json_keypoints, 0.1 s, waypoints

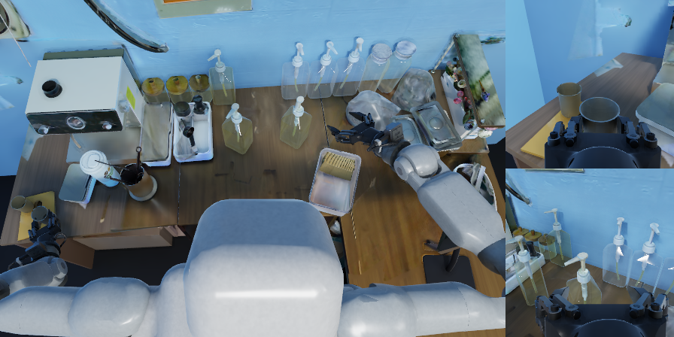R 578 -283 317, 72 48 -50, 56 -83 0, 89. L 330 740 82, 76 52 -40, 56 -83 0, 51. Camera -15 -36 1276, 40 2 -91, 1 -100 -2
{"right": {"points": [491.6, -341.4, 376.7, 547.6, -238.2, 316.8, 608.2, -328.8, 316.5]}, "left": {"points": [239.0, 678.6, 130.1, 349.7, 711.2, 81.8, 309.8, 769.7, 81.8]}}

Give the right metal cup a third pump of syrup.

{"right": {"points": [491.3, -341.1, 376.9, 547.2, -237.9, 316.7, 608.0, -328.7, 316.8]}, "left": {"points": [240.2, 688.0, 127.5, 339.3, 738.3, 79.8, 323.0, 762.2, 79.9]}}
